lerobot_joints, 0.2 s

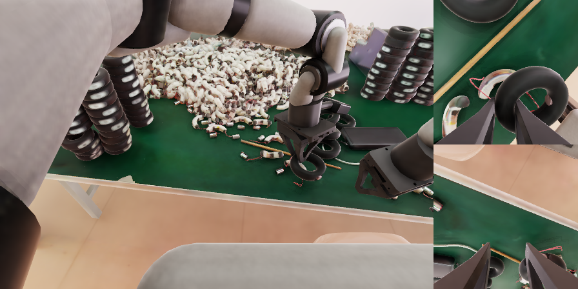R joints -114 87 -108 -130 -64 -56 -25, 277 -215 78, 21 6 -97, -30 95 -1, 34. L joints -95 1 -85 -78 109 69 -2, 372 -122 49, -18 -13 -97, -87 -45 22, 18. Torso joints 429. Base. Camera 61 59 407, 69 0 -72, 0 -100 0
{"right_j1.pos": -113.8, "right_j2.pos": 87.3, "right_j3.pos": -108.2, "right_j4.pos": -130.2, "right_j5.pos": -63.7, "right_j6.pos": -56.4, "right_j7.pos": -25.1, "right_grip.pos": 38, "left_j1.pos": -94.5, "left_j2.pos": 1.3, "left_j3.pos": -84.6, "left_j4.pos": -77.9, "left_j5.pos": 109.2, "left_j6.pos": 68.8, "left_j7.pos": -2.1, "left_grip.pos": 20, "t1.pos": 428.9, "forward.pos": 0.0, "left.pos": 0.0, "turn_left.pos": 0.0}

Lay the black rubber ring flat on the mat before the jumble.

{"right_j1.pos": -115.3, "right_j2.pos": 92.8, "right_j3.pos": -108.7, "right_j4.pos": -128.2, "right_j5.pos": -70.3, "right_j6.pos": -60.4, "right_j7.pos": -18.9, "right_grip.pos": 38, "left_j1.pos": -95.4, "left_j2.pos": -6.0, "left_j3.pos": -85.1, "left_j4.pos": -72.9, "left_j5.pos": 114.6, "left_j6.pos": 67.9, "left_j7.pos": 1.5, "left_grip.pos": 13, "t1.pos": 428.9, "forward.pos": 0.0, "left.pos": -0.1, "turn_left.pos": 0.0}
